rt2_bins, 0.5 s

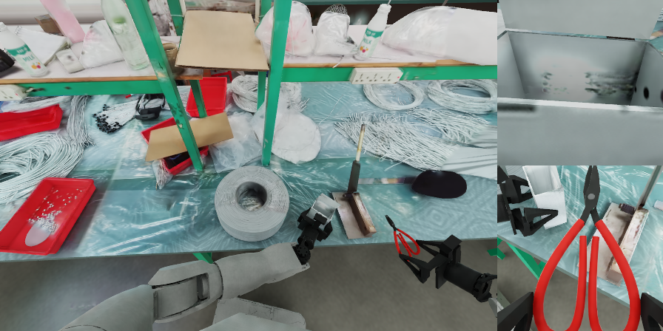R 391 -392 235, 59 52 -61, 66 -75 0, 77. L 524 -157 75, 90 -38 -20, -39 -92 -1, 83. Base. Head 12 54. Camera 147 71 886, 57 12 -81, 20 -98 0

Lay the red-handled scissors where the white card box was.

0 127 129 127 128 129 128 149 128 126 106 127 128 128 27 128 128 128 128 128
